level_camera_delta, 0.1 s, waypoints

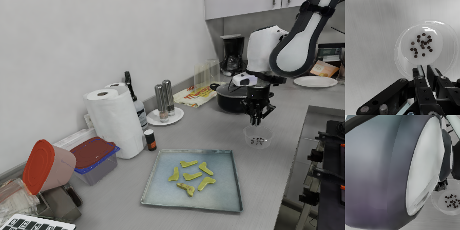R 281 387 609, 0 100 0, 66 -1 -75, 12. Camera 488, -6 45 89, 99 13 0

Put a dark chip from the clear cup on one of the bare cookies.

R505512491500502501499
